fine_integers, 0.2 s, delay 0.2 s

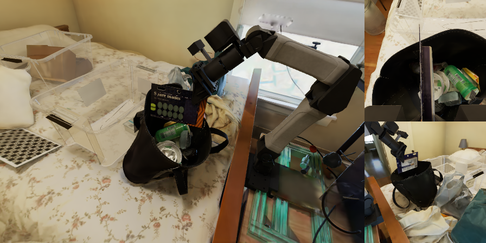R 295 71 358, 65 22 -73, 17 -98 -14, 19. Camera 132 553 677, 31 -71 -63, -90 -44 6
29511,7079,35800,-27483,-1557,-10555,1931

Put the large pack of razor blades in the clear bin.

35554,6337,42501,-26746,-2184,-13793,0
